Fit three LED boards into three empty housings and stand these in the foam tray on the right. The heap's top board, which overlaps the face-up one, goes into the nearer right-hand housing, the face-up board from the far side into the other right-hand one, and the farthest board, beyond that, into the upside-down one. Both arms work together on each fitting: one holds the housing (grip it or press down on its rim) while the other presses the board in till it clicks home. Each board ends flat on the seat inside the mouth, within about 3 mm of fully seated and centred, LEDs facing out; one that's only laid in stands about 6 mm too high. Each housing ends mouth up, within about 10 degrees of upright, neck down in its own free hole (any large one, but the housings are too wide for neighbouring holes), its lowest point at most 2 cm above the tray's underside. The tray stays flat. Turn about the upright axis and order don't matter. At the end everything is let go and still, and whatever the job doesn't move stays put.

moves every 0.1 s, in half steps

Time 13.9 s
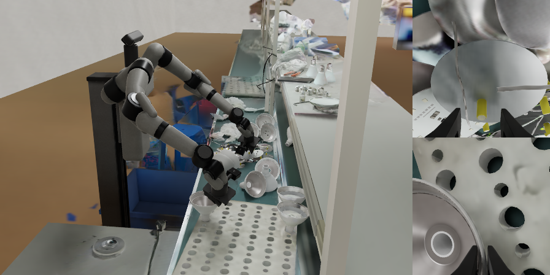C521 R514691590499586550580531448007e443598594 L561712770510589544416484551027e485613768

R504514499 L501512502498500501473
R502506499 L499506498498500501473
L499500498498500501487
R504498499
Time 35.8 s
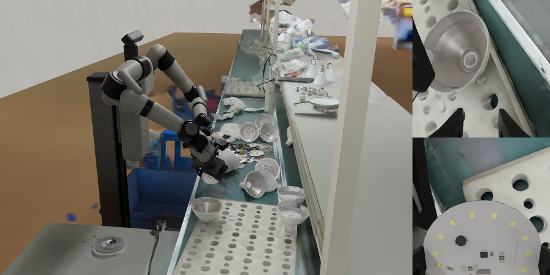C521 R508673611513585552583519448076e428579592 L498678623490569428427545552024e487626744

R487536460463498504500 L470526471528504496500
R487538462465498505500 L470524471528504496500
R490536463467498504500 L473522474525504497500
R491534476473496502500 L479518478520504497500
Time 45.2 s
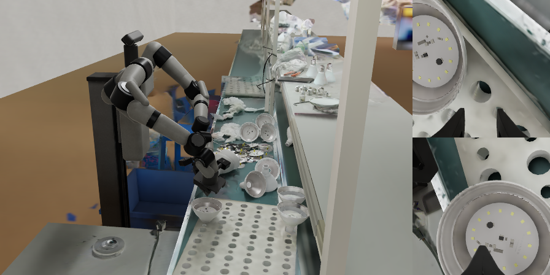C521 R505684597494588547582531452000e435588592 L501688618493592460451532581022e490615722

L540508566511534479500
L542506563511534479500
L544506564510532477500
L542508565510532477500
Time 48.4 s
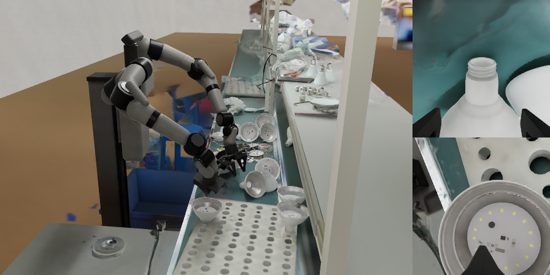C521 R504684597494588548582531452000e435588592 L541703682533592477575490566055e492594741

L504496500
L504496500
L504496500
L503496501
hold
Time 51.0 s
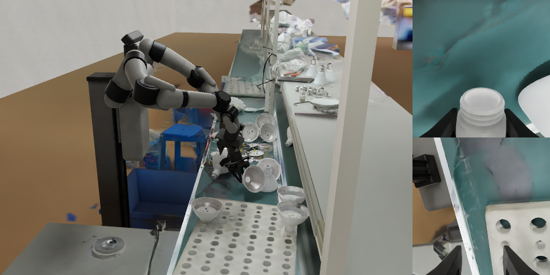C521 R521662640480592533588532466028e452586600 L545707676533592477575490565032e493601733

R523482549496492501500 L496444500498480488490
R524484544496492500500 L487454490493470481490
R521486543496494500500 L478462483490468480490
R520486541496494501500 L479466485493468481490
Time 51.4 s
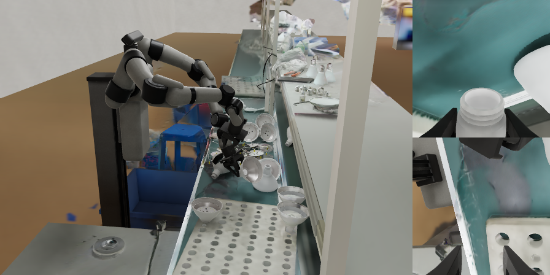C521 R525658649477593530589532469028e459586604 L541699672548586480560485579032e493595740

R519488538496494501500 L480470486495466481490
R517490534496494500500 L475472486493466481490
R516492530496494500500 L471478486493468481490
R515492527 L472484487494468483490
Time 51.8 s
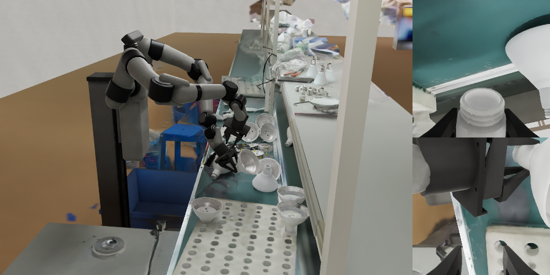C521 R528656655475593527590532471028e464586608 L537692669564576488537482591032e492595742

R510496515 L478496493497482493490
R507496512498498501500e510486515 L478498487495484493490
R508498510e511482517 L480494488496480489490
R512494515 L475494484496482489490
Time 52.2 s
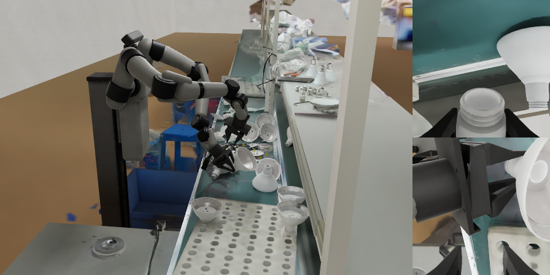C521 R528656657474593526590533471028e466584611 L534690667570571496523483596032e492599741

R511494513500496496500 L480498486498492494490
R507498508 L489498494498492494490
R507500506 L492498497497488493490
R507500508 L486500492498490494490
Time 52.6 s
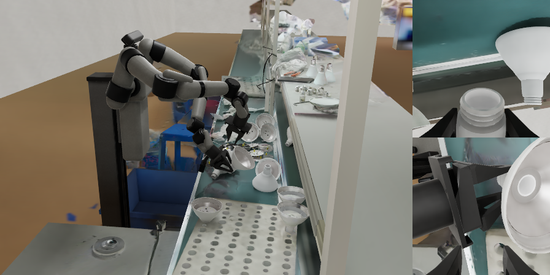C521 R529655658474593526590533472028e467584612 L532690665574568499516484598032e492601739

R507500506 L486500491499492496490
R507500506e506486510 L491498493498492494490
R507498506499498498500e505484513 L489498494498492494490
R509496507 L489500494499492496490
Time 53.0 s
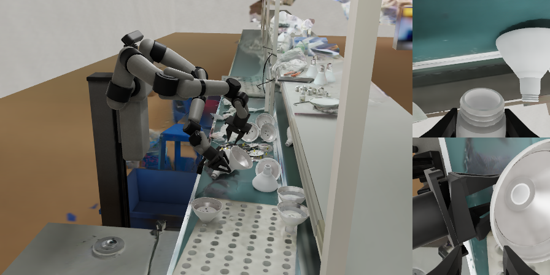C521 R529655659474593525590533472028e467582613 L529689664576566502510486598032e492603737

R509496507 L494500496
R506500504
R505500502 L501500504
R505500502 L501500504
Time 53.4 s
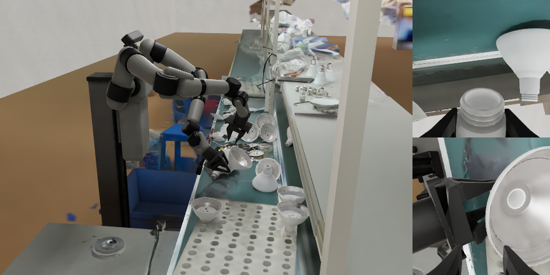C521 R530655659474593525590533472028e467582613 L529689663576565503509486599032e492604736

R505500502
R503500503
hold
hold
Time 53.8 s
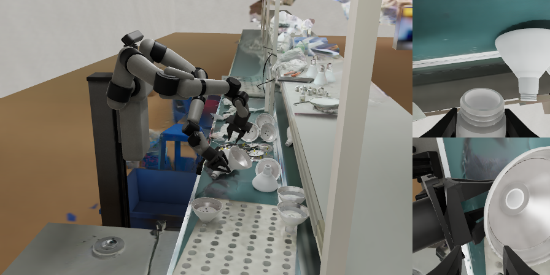C521 R530655659474593525591532472028e468583613 L529689663576565503508486599032e492604736

hold
R497528514502502499500
R494554524504504500500
R482562526506502504500
R481552518
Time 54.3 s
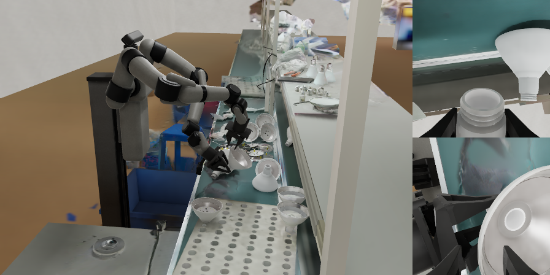C521 R529664663475593528591532473028e469587613 L529689663576565503508486599032e492604736

R488528509499500503471
R493510505498500501471
R496502500498500501485
R497502497498502501494
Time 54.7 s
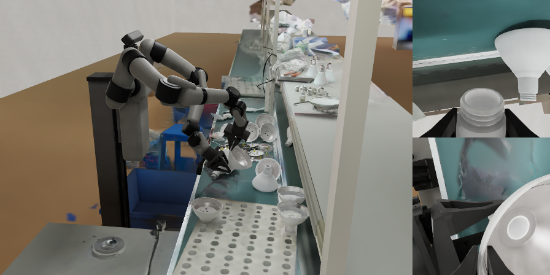C521 R529666664475593528591532473007e469589614 L529689663576565503508486599032e492604736

R497502497498502501494
R497502497498502501494
hold
hold
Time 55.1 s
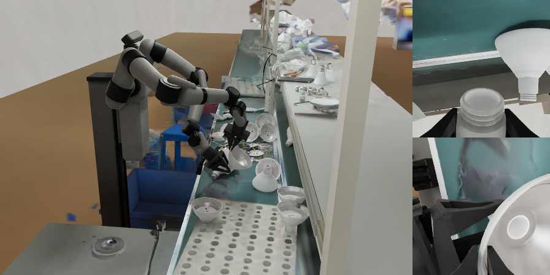C521 R529666664475593527590532472007e469589614 L529689663576565503508486599032e492604736

L500500500500500500519
L500500500500500500519
L500500500500500500517
hold
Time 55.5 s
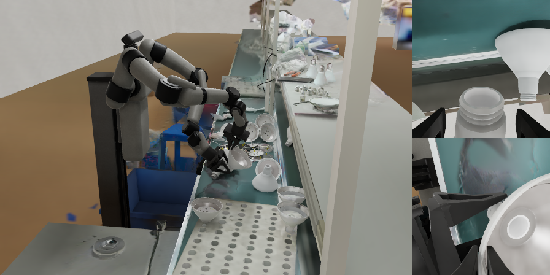C521 R528666664475593527590532472006e469589614 L529689663576565503508486599048e492604736

hold
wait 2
L477480502
L456460504
L456456504
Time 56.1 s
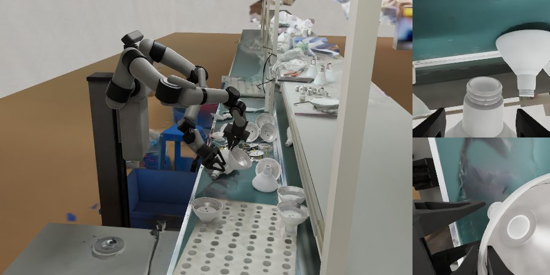C521 R528666664475593527590532472006e469589614 L522685663575566502509486599049e492602737

L490464523491486499500
L509476546484474502500
L521482560480468503500e498482535
L526484561478466504500e497482536
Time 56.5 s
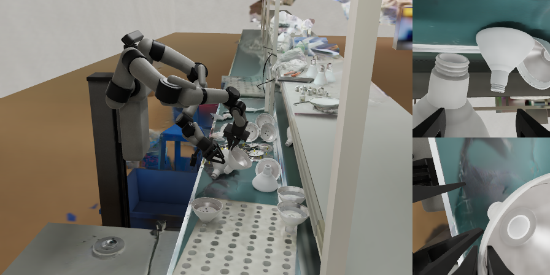C521 R528666664475593527590532472006e469589613 L523680671574567507492498600049e492599743

R489502487499498492494 L528484562478466504500
R475502475497498486494 L524490563479466506500
R470504467494500485494 L526492561477466507500
R470508462494502485494 L523496560475468507500
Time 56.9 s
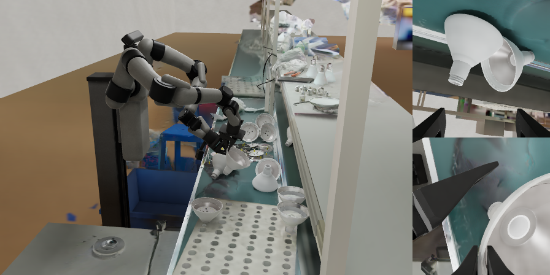C521 R525665661484596524594522473006e463587608 L528677683569571512470513594049e490598752

R471508468496502484494 L522498562477466507500
R471510468494502485494 L522498562477466507500e487500544
R471512468494500485494 L521500560475466507500
R472512472497500486494 L523500560476466505500
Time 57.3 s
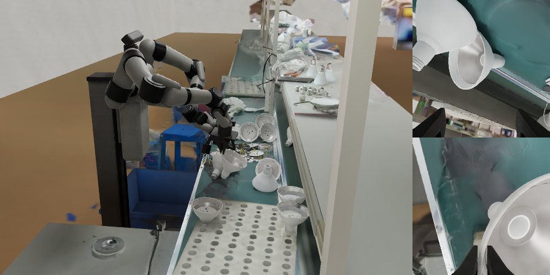C521 R519667655496598520595510472006e455585602 L533676694563576515448527581049e488599761

R474512471497500486494 L524504562476466505500
R473514474497500486494 L519508561477466507500
R474514476497500486494 L520506563477466507500
R478514476497500486494 L520508563475466507500
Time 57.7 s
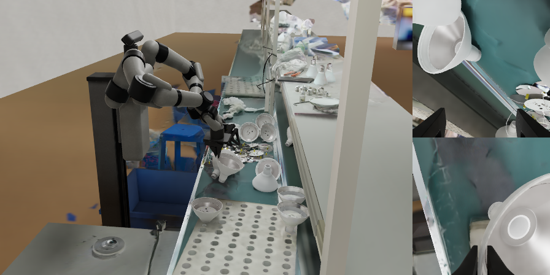C521 R514669650505598518596500471006e448584599 L538676705557581516431537562049e483603770

R478514476496500489494 L520512563475466507500
R477514479496500489494 L518514564477466507500
R481514479497498486494 L516518563478466509500
R481516479498498488494 L517516562477466507500
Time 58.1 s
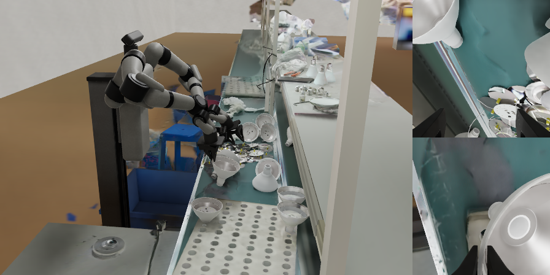C521 R510672646513598515596491472006e442582596 L543677716550585514417543537049e478608778

R481516479498500488494 L517518562477466507540
R482516481498500488494 L513522561478468509540
R483516483498498490494 L513524561477468507528
R483516483496498491494 L515524561477466507509
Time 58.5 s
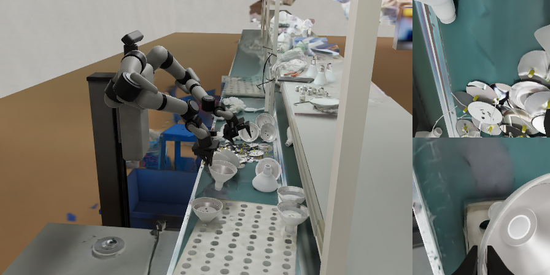C521 R507675642520597513595484472006e437581595 L548679728544589510410544509088e473613784

R485512484496500491494 L515528561478466509500
R485512489498500490494 L513528557477468507500
R487514488498498490494 L513530557477468507500
R484516487499498492494e488488502 L511532556477468507500
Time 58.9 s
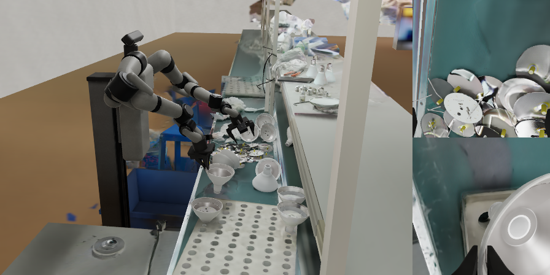C521 R503678639526596511594478473006e433581595 L552683739539592504410540481089e468620787

R487514488499500492494e491488504 L515532556477468507500
R497506486496500491494 L516536558477468507500
R503502490498498488494 L515538554475468507500
R491510488499500492494 L514538548475470507500
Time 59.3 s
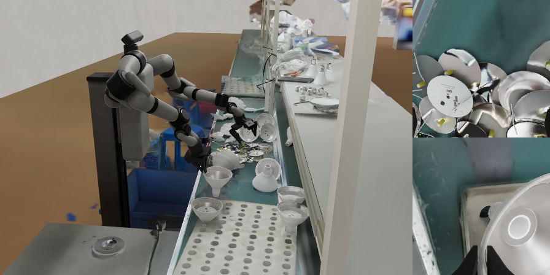C521 R501680636531595509592472473006e432580595 L557688752535594498416531454089e464628787

R492510490500500494494 L517538549475470507500
R491510493500498494494 L521536548474468506500
R491510493500498494494 L521536548474468506500
R491510493 L519538544474468506500e505522481
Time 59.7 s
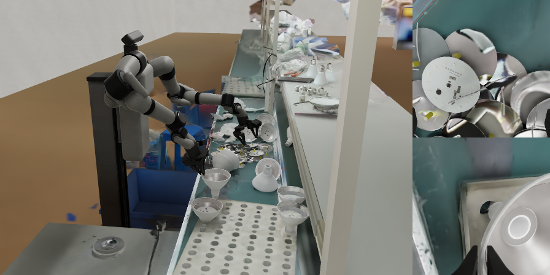C521 R500682635535593508591468474006e430580595 L561695764533594490429518432089e464634784

R493508494499500496494 L518536542476472505500
R496504495 L520526535482476503500
R496504495 L519518527484480502500
L512510508489490500500
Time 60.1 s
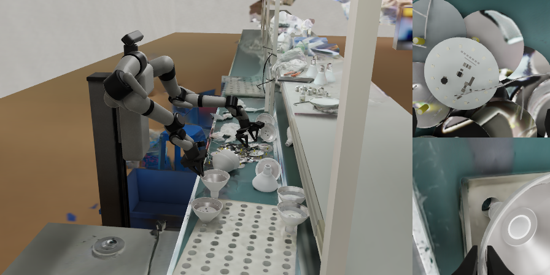C521 R499683634536593508591467474006e429579595 L563702772531594485440507420089e465637780

R498502501500500496494e504492505 L514502508491492499500
R497504499e505490507 L514504509491490499500
R506498498 L512508515491490499500
R513492506 L511504506491492499500
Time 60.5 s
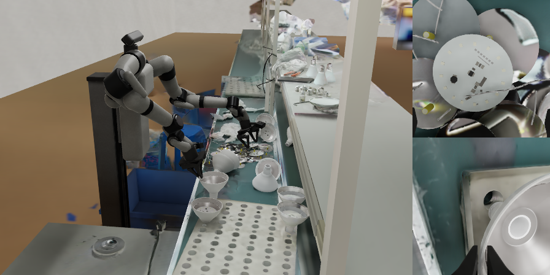C521 R498684632537593506590466474006e429578595 L565704774532593483446503416089e467638779

R502500506 L510502505491494499500
L510498505493494498500
L510498505496496500500
R499500503 L510498503496496500500
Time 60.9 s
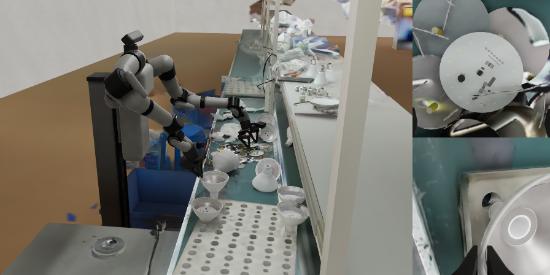C521 R498684633537593507590466474006e430578595 L566705776532593482449501414089e468638778

L510498503495496498500
L508498503493496498500
L506498500
L505496496
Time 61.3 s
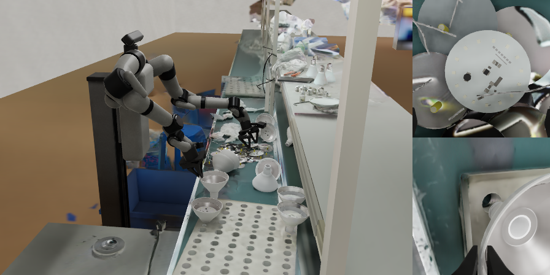C521 R498684633537592507590465474006e429578595 L566706778532593481451499413089e468638777

L508492493
L507492495
L507494495
L503496497
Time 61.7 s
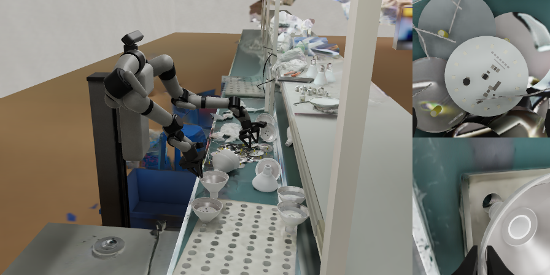C521 R498684633537592507590465474006e430578595 L567705777533592480451499413089e469638777

hold
hold
hold
R502508506 L504516494497488503500
R504516511501500502494 L510532487494474507500
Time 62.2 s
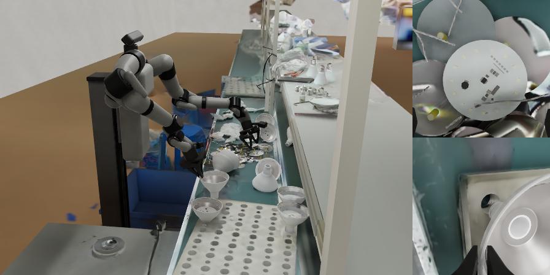C521 R499684633538592507590465474006e430579595 L568707776533592479455496411089e470638775

R504520509 L513538484497476508500
R501520504 L514530482498484505500
R504520499 L517520494500490500500
R503520501 L516520498502492499500
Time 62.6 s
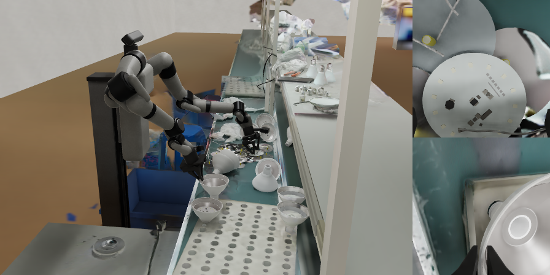C521 R498688634537593508590466474006e433582595 L569713773532593479466490406089e476638767

R503522501 L513522499
R504522500 L512518498
R504514500 L511506502504500499482
R503504503 L508498505506500498482
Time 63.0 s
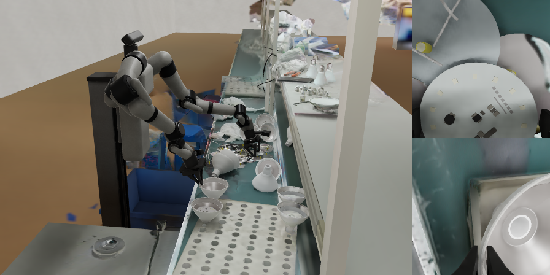C521 R498692634536593507591467473006e434584595 L571717772532593479467490406079e479637764

R505498502 L504496505504500499491
R505498502 L502500506
R505498502 L500500506
R505498502 L500500506
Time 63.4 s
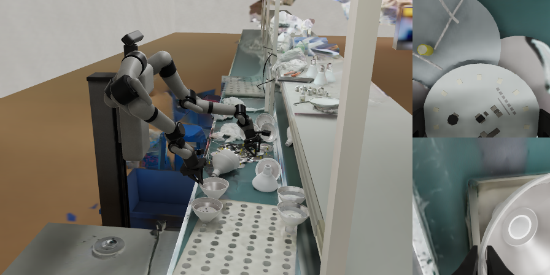C521 R498692634536593507590467473006e434584595 L571716772532593480467491406076e479637764

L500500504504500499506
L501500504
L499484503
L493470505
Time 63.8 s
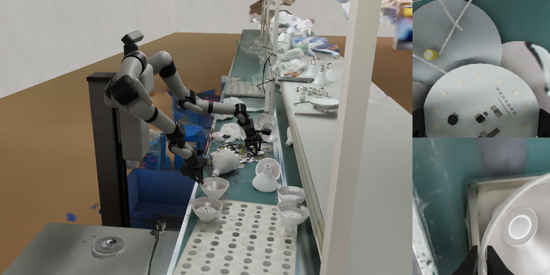C521 R499692634537593507590467473006e435584595 L572714773533593482467493406076e478637764

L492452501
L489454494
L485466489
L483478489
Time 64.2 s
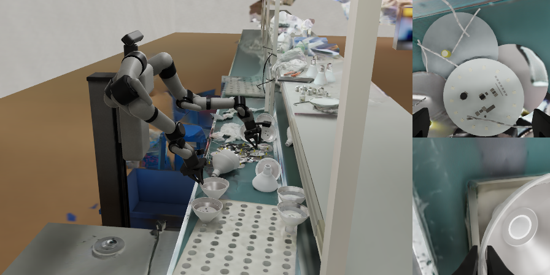C521 R499692634537593507590467473006e435584595 L572704773535592483468495405071e475638769

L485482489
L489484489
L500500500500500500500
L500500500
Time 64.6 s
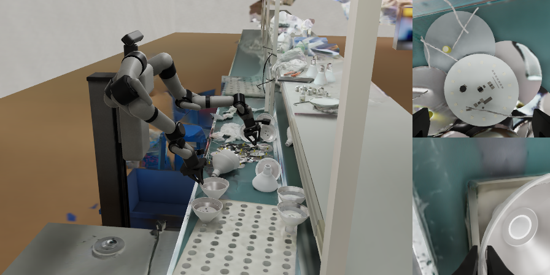C521 R499692634537593508590467473006e435584595 L571701774534593483468495405071e474638770

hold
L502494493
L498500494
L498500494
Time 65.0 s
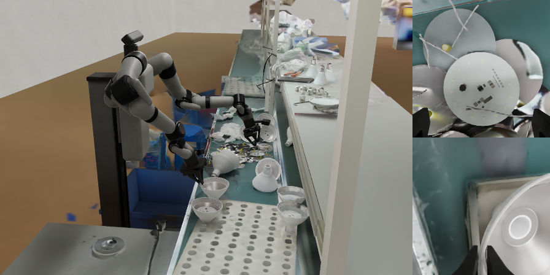C521 R499692634537593508590467473006e435584595 L571701773534593483468495405071e474638771

L497502493505514502519
L499502492510530505519
L503500497515536505511
L505496509517534504500
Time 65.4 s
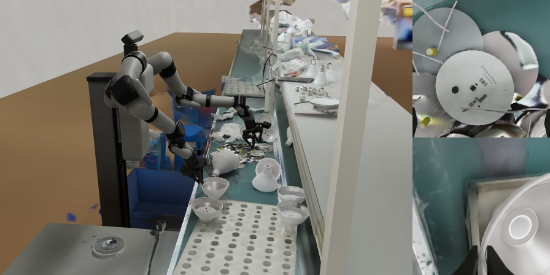C521 R499692634537593508590467473006e435584595 L570703771528595485451500413089e475634773

L503496503515534505500
L501498502515534505500
L501500502515534505500
L503500501515534505500
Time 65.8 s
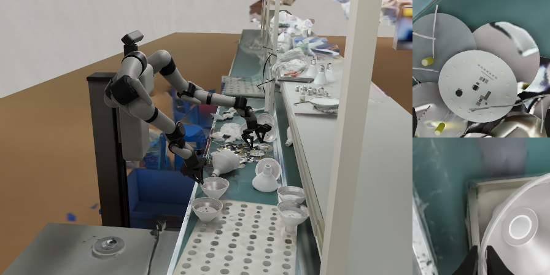C521 R499692634537593508590467473006e435584595 L570704771521597489431507428089e477628774

L502500499513534506500
L502500499513534506500
L501500502515534505500
L500502500516534507500
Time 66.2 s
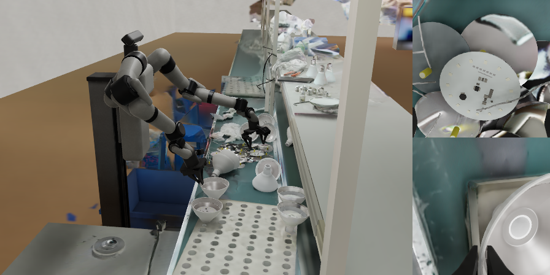C521 R499692634537593508590467473006e435584595 L570704771515599495415510448089e479625774

L500502500516534507500
L502502499515534505500
L501502491513536506500
L498504494514534508500
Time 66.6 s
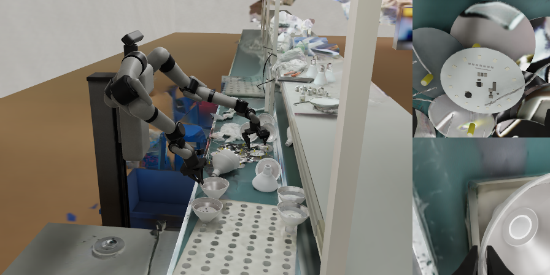C521 R499692634537593508590467473006e435584595 L570705772511599503405511471089e481622773

L498504494514534508500
L500502494514534508500
L502502493516534507500
L502504493516536507500
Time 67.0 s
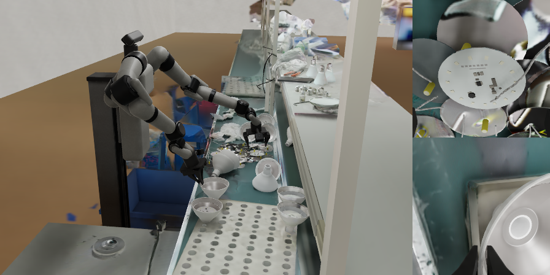C521 R499692634537593508590467473006e435584595 L571706771509599511400509496089e483620771

L499504492513536506500
L498504494514534508500
L499502498508520505500
L499500498503506503500
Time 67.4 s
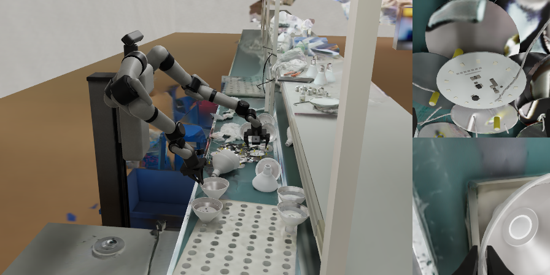C521 R499692634537593508590467473006e435584595 L571707771508598517401506514089e484619770

L499500496
hold
hold
hold
hold
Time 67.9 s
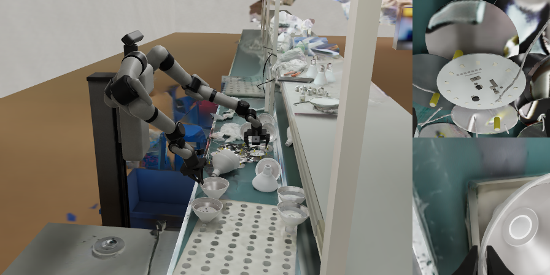C521 R499692634537593508590467473006e435584595 L571707771508598517401505515089e484619769

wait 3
L501512502
L501526504500498500500
L503520501
L503518497499498496500
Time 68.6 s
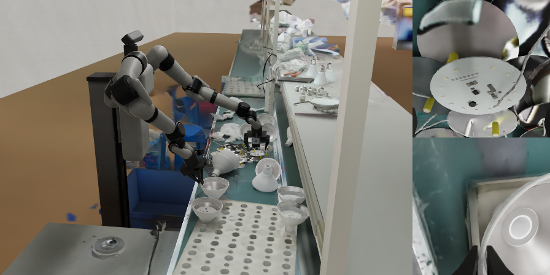C521 R499692634537593508590467473006e435584595 L571709771507598519401504515089e485620767

L503520501
L501522504
L500516500
L503512497
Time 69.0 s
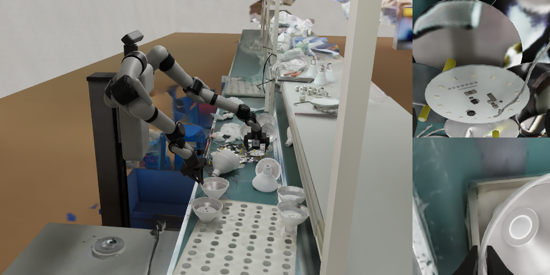C521 R499692634537593508590467473006e435584595 L571712772507598519401504514089e486622764

L506512498
L504512500
L504512499
L504514499
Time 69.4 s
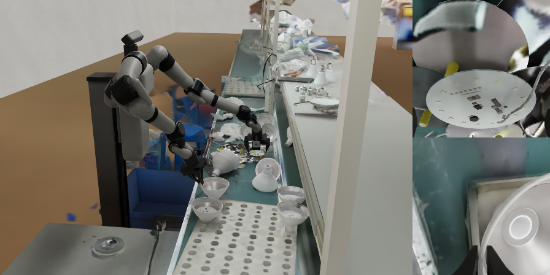C521 R499692634537593508590467473006e435584595 L571714773507598519401504514089e487622762

L502514499
L501512497
L501506497
L501504497
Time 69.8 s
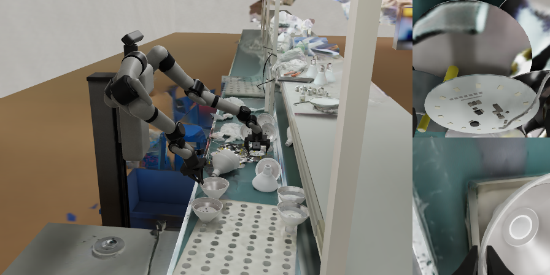C521 R499692634537593508590467473006e435584595 L572715773507598519401504514089e488623760

hold
hold
hold
hold
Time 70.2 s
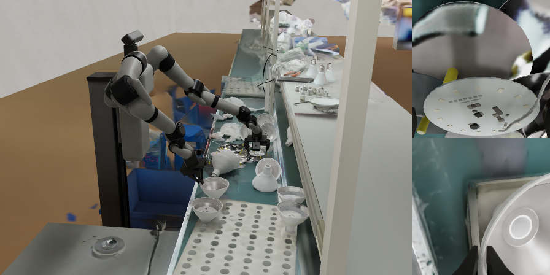C521 R499692634537593508590467473006e435584595 L571716772508598519401505514089e488623760

hold
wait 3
L501502502
L501508504
L500506504
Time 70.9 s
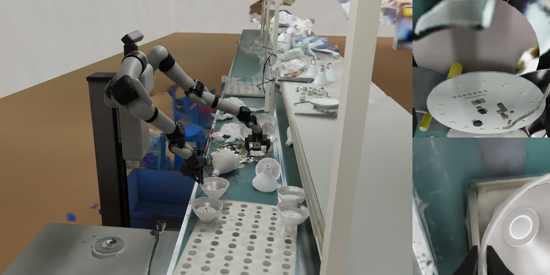C521 R499692634537593508590467473006e435584595 L572716773508598518401506513089e488623759

L499508496
L501504497
L504500500
L502502499
